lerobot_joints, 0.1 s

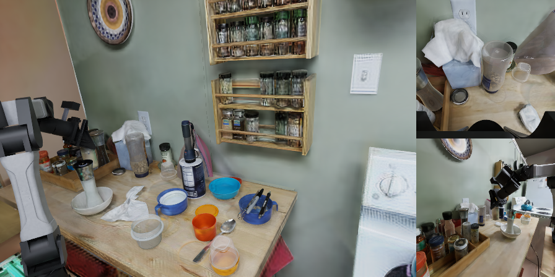R joints 55 109 99 -45 49 44, 348 307 205, 84 -12 -53, -11 -99 4, 46. Camera -158 -602 548, 77 53 -36, 54 -84 -9
{"j1.pos": 54.8, "j2.pos": 108.7, "j3.pos": 99.2, "j4.pos": -44.7, "j5.pos": 48.8, "j6.pos": 43.5, "grip.pos": 62}

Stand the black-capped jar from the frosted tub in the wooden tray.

{"j1.pos": 61.7, "j2.pos": 120.2, "j3.pos": 111.5, "j4.pos": -48.6, "j5.pos": 53.3, "j6.pos": 51.7, "grip.pos": 47}
